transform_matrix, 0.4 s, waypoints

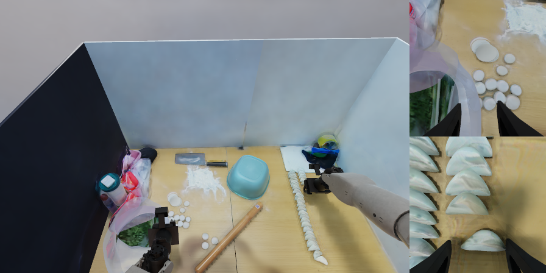R 646 -458 20, 26 1 -96, 1 -100 -1, 55. L 450 211 125, 76 7 -64, 8 -100 0, 35. Base. Camera 157 61 927, 68 0 -73, 0 -100 0
right matrix: 0.964 0.008 0.265 0.646 0.006 -1.000 0.009 -0.458 0.265 -0.007 -0.964 0.020; gripper: 0.055
left matrix: 0.641 0.084 0.763 0.450 0.051 -0.997 0.066 0.211 0.766 -0.003 -0.643 0.125; gripper: 0.035
base: 0.000 0.000 0.000

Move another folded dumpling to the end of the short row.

right matrix: 0.966 0.014 0.259 0.645 0.014 -1.000 0.001 -0.461 0.259 0.003 -0.966 0.027; gripper: 0.056
left matrix: 0.642 0.083 0.762 0.450 0.051 -0.997 0.066 0.211 0.765 -0.004 -0.644 0.125; gripper: 0.036
